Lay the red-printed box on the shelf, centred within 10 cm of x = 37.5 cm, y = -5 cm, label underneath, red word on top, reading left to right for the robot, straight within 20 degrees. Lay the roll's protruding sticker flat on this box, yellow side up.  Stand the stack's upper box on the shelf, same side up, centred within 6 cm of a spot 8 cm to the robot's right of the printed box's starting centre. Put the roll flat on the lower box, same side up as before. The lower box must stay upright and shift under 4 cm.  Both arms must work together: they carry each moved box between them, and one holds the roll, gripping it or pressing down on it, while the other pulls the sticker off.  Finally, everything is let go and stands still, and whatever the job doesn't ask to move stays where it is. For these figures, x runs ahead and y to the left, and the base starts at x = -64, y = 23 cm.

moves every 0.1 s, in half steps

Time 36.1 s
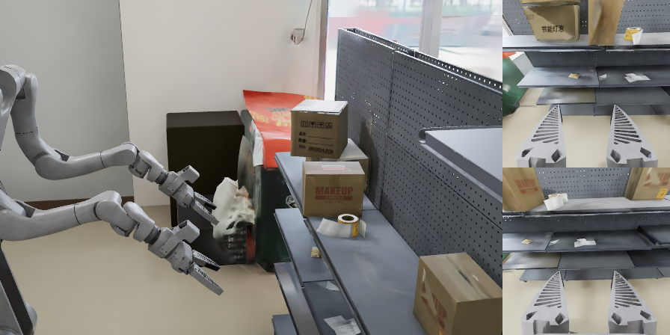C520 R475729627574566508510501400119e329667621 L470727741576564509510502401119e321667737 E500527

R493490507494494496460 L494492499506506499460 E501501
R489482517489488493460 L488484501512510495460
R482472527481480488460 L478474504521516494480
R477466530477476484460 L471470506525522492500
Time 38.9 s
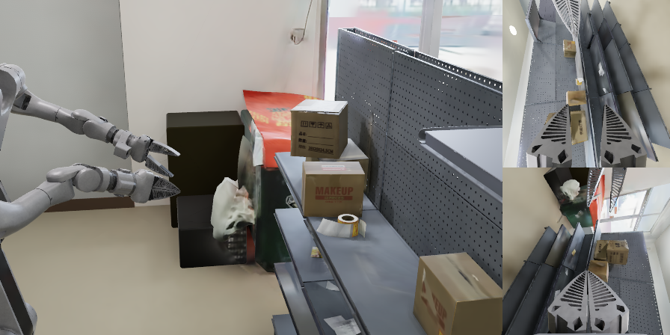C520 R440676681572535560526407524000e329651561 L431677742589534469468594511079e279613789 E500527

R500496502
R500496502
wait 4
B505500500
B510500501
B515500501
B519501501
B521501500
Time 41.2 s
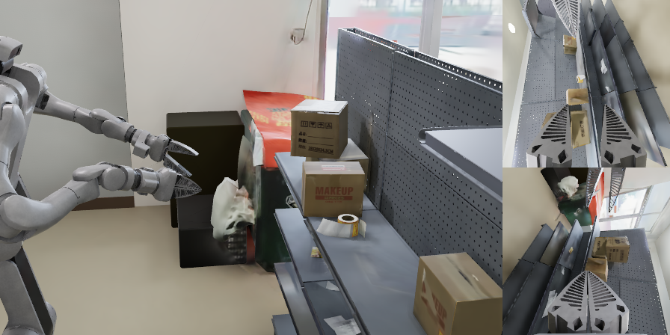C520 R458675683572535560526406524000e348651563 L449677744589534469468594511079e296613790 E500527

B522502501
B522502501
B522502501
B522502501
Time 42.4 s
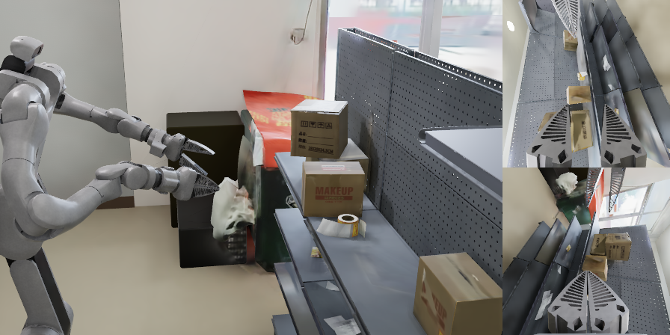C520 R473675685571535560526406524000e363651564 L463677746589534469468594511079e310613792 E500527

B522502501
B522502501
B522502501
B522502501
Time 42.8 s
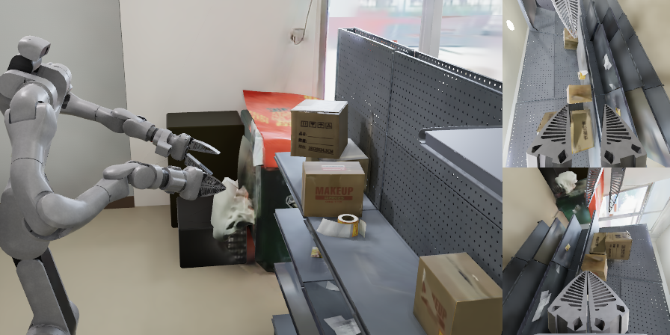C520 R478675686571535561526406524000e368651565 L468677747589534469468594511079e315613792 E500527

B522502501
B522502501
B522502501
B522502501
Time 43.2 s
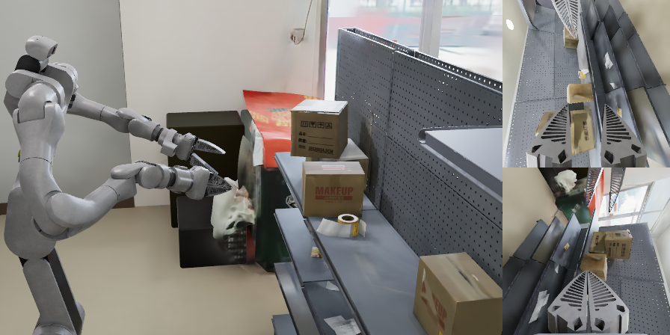C520 R483675687571535561526406524000e373651566 L473677748589534469468594511079e320613793 E500527

B522502501
B522502500
B522501500
B522501501
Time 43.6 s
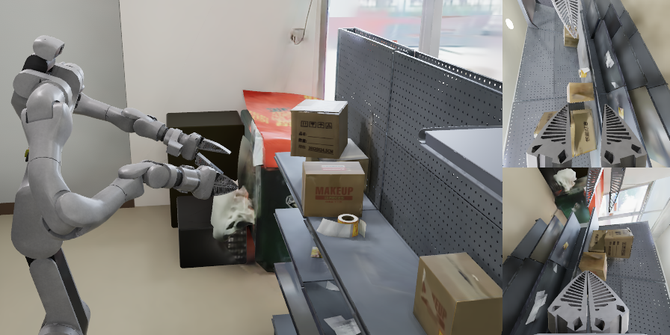C520 R488675688571535561526406524000e379651566 L478677748589534470468594511079e325613793 E500527

B522502501
B522502501
B522502501
B522502501
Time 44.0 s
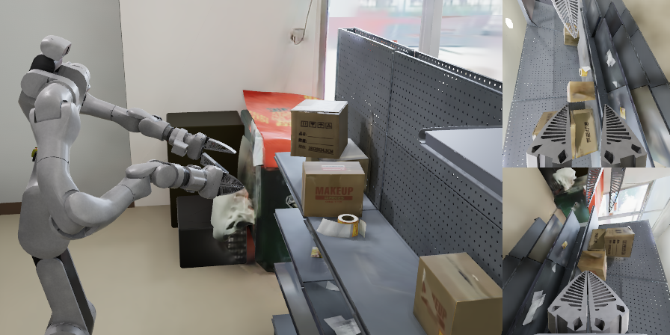C520 R493675688571535561526406524000e384651567 L483677749589534470468594511079e330613794 E500527

B522502501
B522502501
B522502501
B522502501
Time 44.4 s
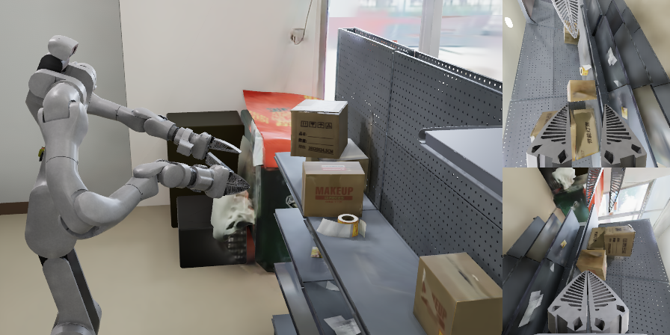C520 R498675689571535561526406524000e389651567 L488677750589534470468594511079e335613794 E500527

B522502501
B522502501
B522502501
B522502501
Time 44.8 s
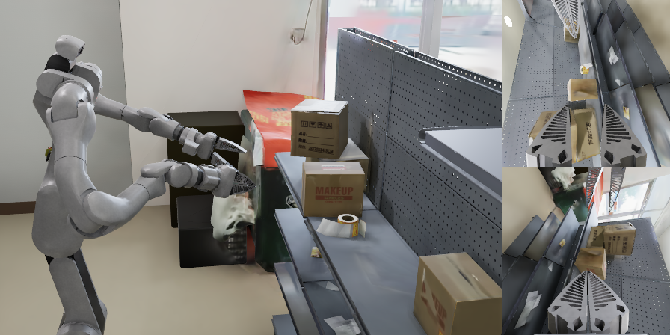C520 R503675690571535561526406524000e394651568 L493677750589534470468594511079e340613795 E500527

B522502501
B522502501
B522502501
B522502501
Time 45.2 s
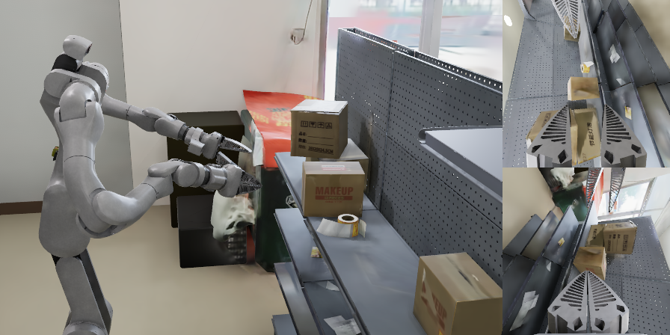C520 R508675691571535561526406524000e399651568 L498677751589534470468594511079e345613795 E500527

B522502501
B522502501
B522502501
B522502501
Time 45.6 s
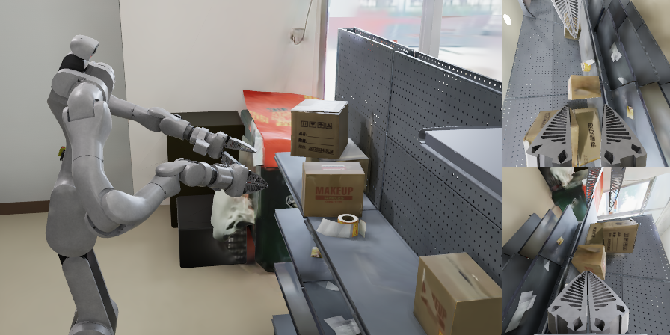C520 R513675691571535561526406524000e405651569 L503677752589534470468594511079e349613796 E500527

B522502501
B522502501
B522502501
B522501501
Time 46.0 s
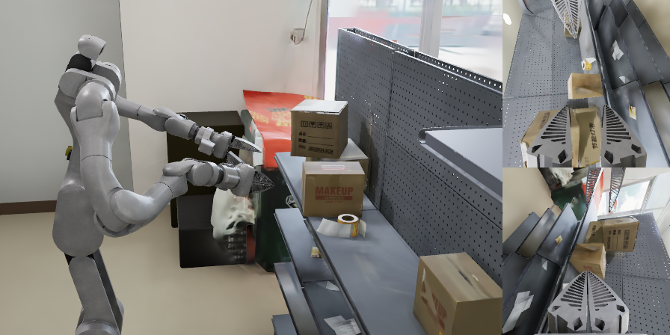C520 R518675692571535561526406524000e410651570 L508677753589534470468594510079e354613796 E500527

B522501500
B522502500
B522502501
B522502501
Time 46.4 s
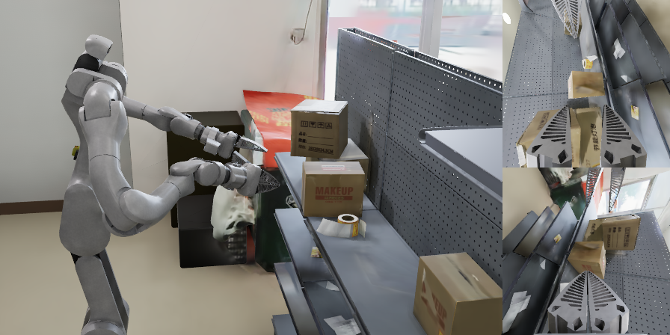C520 R523675693571535561526406524000e415651570 L513677753589534470468594510079e359613797 E500527

B522502501
B522502501
B522502501
B522502501
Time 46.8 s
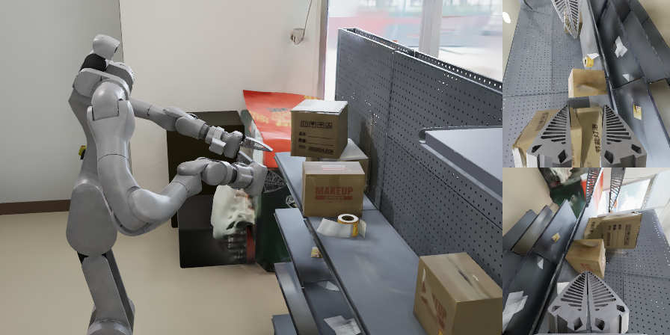C520 R528675694571535561526406524000e420651571 L517677754589534471468594510079e364613797 E500527

B522502501
B522502501
B522502501
B522502501
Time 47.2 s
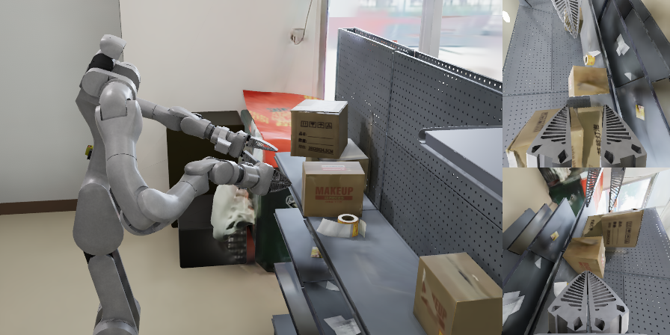C520 R533675694570535562526406524000e425651572 L522677755589534471468594510079e369613798 E500527

B522502501
B522502501
B522502501
B522502501
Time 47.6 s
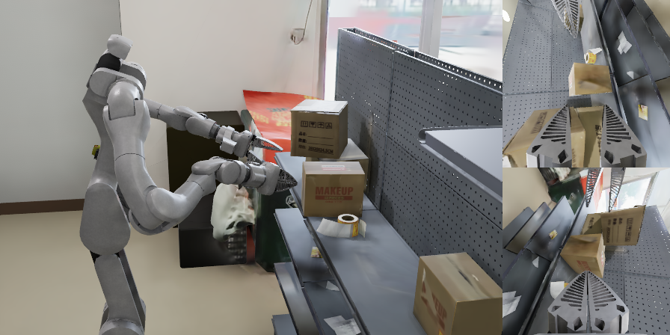C520 R538675695570535562526406524000e430651572 L527677756589534471468594510079e374613798 E500527

B522502501
B522502501
B522502501
B522502501
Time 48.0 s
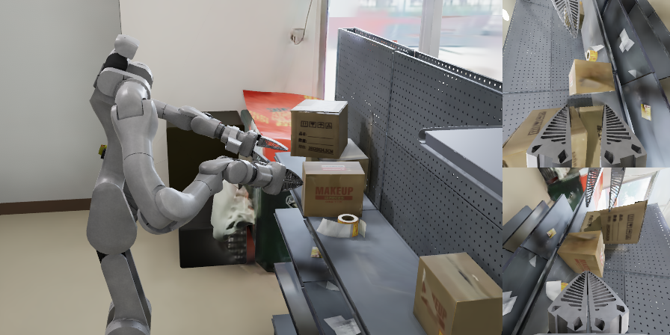C520 R543675696570535562526406524000e436651573 L532677757590534471468594510079e378613799 E500527

B522502501
B522502500
B522501500
B522501501
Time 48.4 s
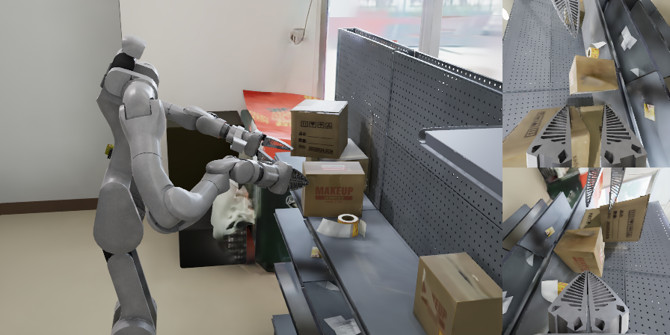C520 R548675697570535562526406524000e441651574 L537677757590534471468594510079e383613800 E500527

B517501501
B512502501
B507502500
hold
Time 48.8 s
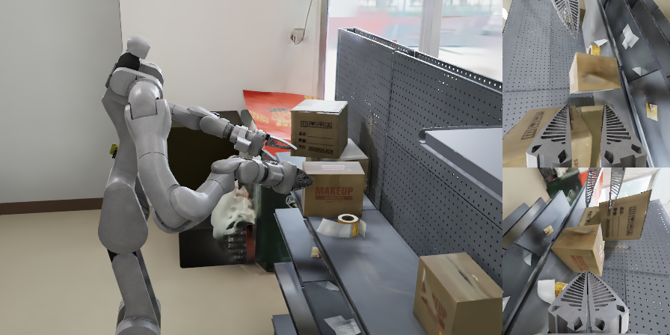C520 R551675697570535562526406524000e444651574 L540677758590534471468594510079e387613800 E500527

hold
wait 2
R507508505 L514508498
R515514510498500502500 L529514493500498502500
R526524519 L551514494500496502500
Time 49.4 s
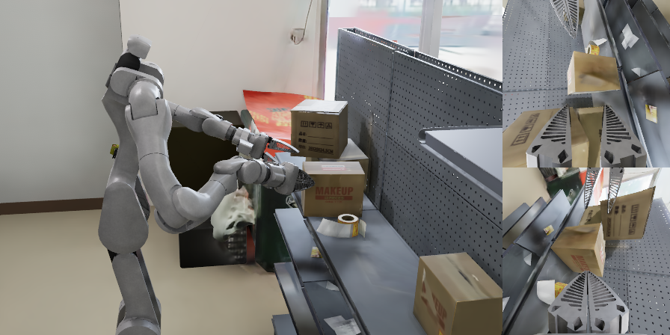C520 R553677699570536562526407525000e445652576 L543681756589535471466594509079e391615801 E500527

R533528524 L565516491500496502500
R539534527498500502500 L579516493500494502500
R543536529 L591512494498492502500
R548538534 L601508494498492502500
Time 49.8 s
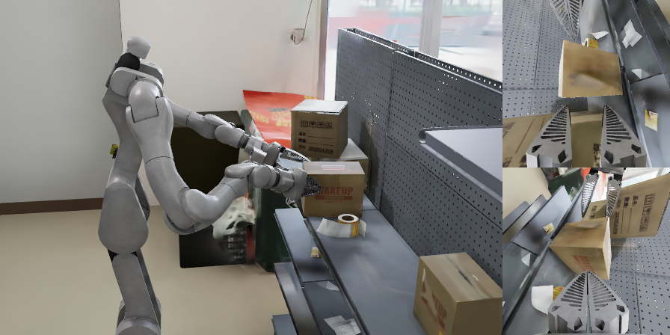C520 R561685703569538561528408526000e450656583 L555691752588540474460592506079e406620802 E500527

R550540536498500502500 L609504494500492500500
R536526540 L584488486500494496500
R521514543 L555478476498494496500
R505506541 L520488468
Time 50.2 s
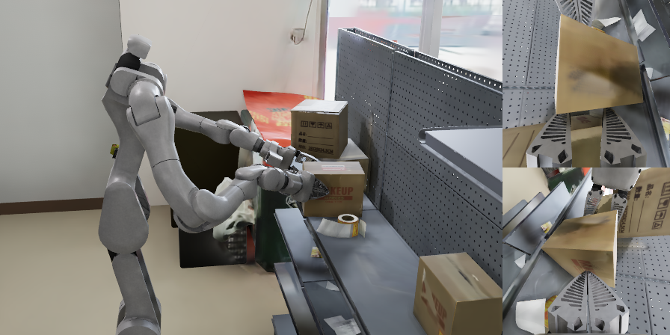C520 R567690711569539561528408527000e455659592 L568692748588540477459591503079e416628799 E500527

R500502536 L504488462
R498492520 L497482475
R490480513 L494474479
R486446502 L494442469
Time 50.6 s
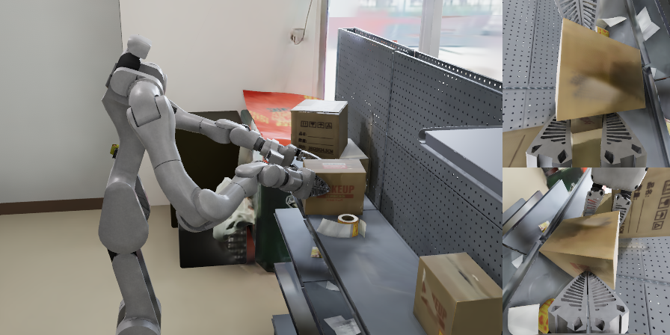C520 R568687712570539560529408527000e456659594 L568688747589540479459591503080e417629799 E500527

R489418491 L495414457
R492418485 L498414449
R492432481 L498428447
R491452487 L499446454498506498500
